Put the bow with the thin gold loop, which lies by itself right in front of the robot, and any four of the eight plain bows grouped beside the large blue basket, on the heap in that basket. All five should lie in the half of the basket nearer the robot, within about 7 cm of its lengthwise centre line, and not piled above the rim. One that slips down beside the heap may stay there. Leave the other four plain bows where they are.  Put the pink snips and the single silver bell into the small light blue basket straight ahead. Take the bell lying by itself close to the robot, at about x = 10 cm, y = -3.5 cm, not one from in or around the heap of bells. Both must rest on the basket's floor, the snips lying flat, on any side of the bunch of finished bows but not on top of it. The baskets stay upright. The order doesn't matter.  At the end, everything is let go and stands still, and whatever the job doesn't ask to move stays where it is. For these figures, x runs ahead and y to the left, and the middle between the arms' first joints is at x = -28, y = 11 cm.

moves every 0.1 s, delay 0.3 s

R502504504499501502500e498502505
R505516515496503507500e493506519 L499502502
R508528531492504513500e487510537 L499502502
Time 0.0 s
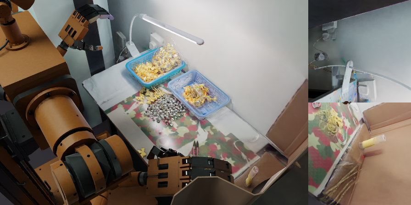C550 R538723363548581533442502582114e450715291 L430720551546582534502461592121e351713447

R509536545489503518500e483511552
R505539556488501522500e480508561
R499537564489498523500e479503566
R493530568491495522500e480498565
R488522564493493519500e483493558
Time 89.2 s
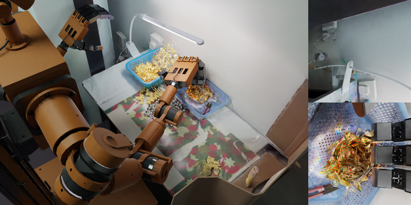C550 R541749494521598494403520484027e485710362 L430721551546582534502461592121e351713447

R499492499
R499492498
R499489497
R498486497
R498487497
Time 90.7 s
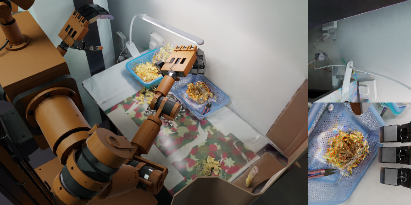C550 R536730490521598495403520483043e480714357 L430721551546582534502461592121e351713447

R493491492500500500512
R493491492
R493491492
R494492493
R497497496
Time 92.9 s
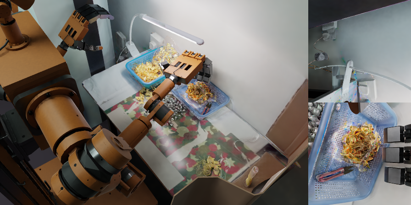C550 R541732483506600498400507504056e462712362 L430721551546582534502461592121e351713447

R507506500502505503500
R506506501502504503500
R505504500501503502500
R503504500
R503506501
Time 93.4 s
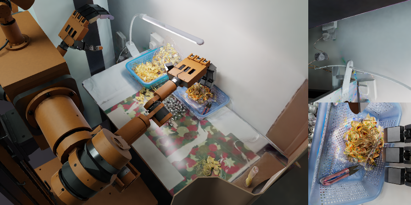C550 R545737482500600500401500513056e460709366 L430721551546582534502461592121e351713447

R502506501
R502505500
R502505500
R503505501
R503504501e509503497
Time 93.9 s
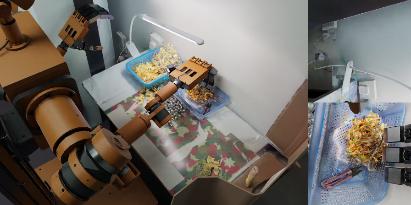C550 R546739482499600501401499514056e461709367 L430721551546582534502461592121e351713447

R502503500e508503497
R501503500
R502503500
R501503500
R500502500
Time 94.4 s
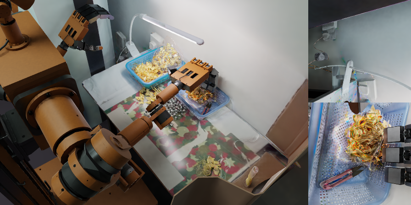C550 R547742482499600501401499514056e463710366 L430721551546582534502461592121e351713447

R500502500
R500503500
R500503500
R500502500
R500502500
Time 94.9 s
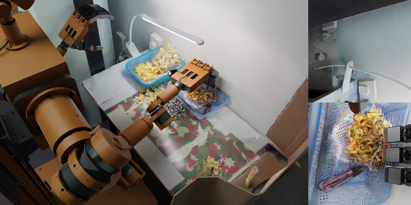C550 R547742482499600501401499514056e464710366 L430721551546582534502461592121e351713447

R500503500
R500503500e506502497
R500502500e507503497
R500501500500500501493
R500501500500500500493
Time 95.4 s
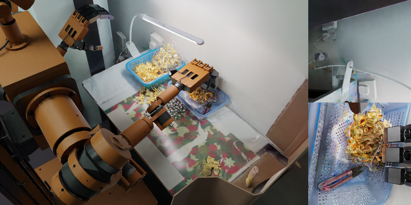C550 R548743483501600501401500514056e465710366 L430721551546582534502461592121e351713447

R500501500500500500496
R501501500500500500493
hold
hold
hold
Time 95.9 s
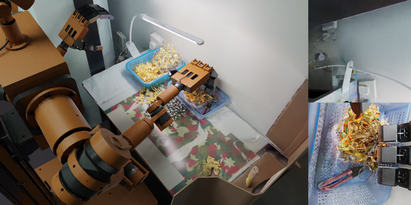C550 R548743483500600501401500514043e466710365 L430721551546582534502461592121e351713447

hold
hold
R500501500500500500495
R501502499501500501495
R502502499501500501496
R503502500500500500494
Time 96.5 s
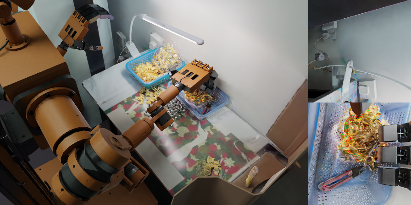C550 R548744483500600502401500514037e467711365 L430721551546582534502461592121e351713447

R501501500
hold
R500494500
R500488500
R499490500
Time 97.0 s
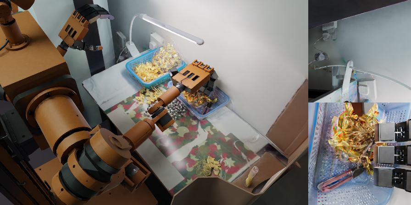C550 R549744483499600502401499514031e467711365 L430721551546582534502461592121e351713447

R497490500500500500507
R495488500500500500507
R494486500
R494487499
R494488499
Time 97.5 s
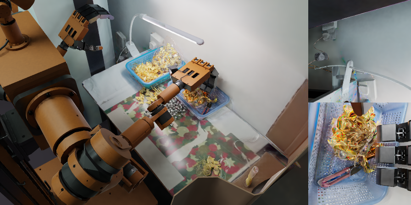C550 R548739482500600501401500514038e465710365 L430721551546582534502461592121e351713447

R494489500
R493489500500498500511
R490489500499497499511
R489490499499496499500
R490492499499496499500e501505493
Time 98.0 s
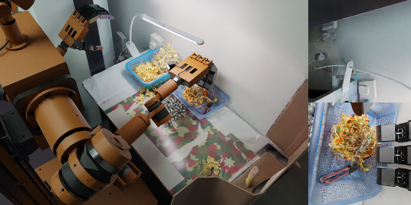C550 R544732482500600501401500513048e460710365 L430721551546582534502461592121e351713447

R491492499499496498510
R490491500500496500510
R490490499499495499500
R491491499498496499500
R495495499
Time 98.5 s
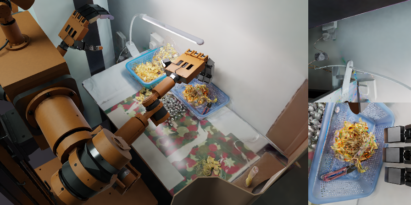C550 R540727482502600499400502506059e459711363 L430721551546582534502461592121e351713447

R498498500
hold
hold
hold
R489501501501498499500e500504494
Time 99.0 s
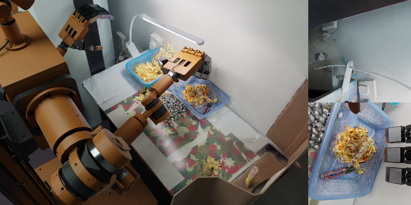C550 R537725481503600498400503502058e458713360 L430721551546582534502461592121e351713447

R462503503501492498500e496510482
R425507504500484497500e491515469
R394513500499479498500e487517459
R380518493499478501500e485515456
R389518487498480502500e488511460
R426513487498486501500e494506473
R471506493499494499500e498503488
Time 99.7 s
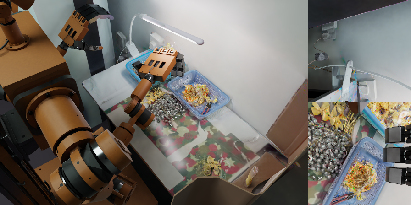C550 R495729482504600500403504474058e454718348 L430721551546582534502461592121e351713447

R495502498
hold
hold
hold
hold
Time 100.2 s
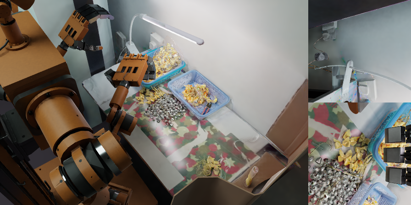C550 R476733479504600499407503462058e451720339 L430721551546582534502461592121e351713447

hold
R500501500501502501500e494499500
R501504499502505502500e482496499
R501508497503509503500e470493499
R502515493503514504500e459488498
R505521486501517503500e453484499
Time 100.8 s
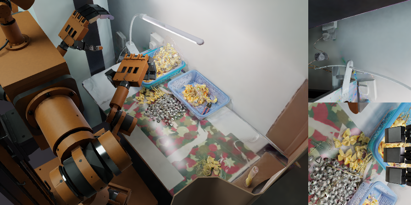C550 R477734479503600501406503467058e445718339 L430721551546582534502461592121e351713447

R503525480499519505500e455481499
R501525476498518504500e460481499
R498522478498515505500e468483499
R499515484498509502500e480488500
R499506493499504501500e492495500
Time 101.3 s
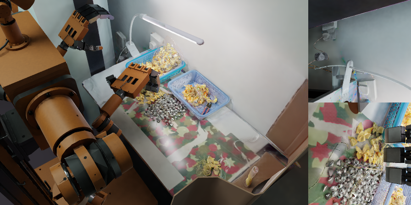C550 R478743472497600502400497494058e429713338 L430721551546582534502461592121e351713447

R500502497
hold
hold
hold
hold
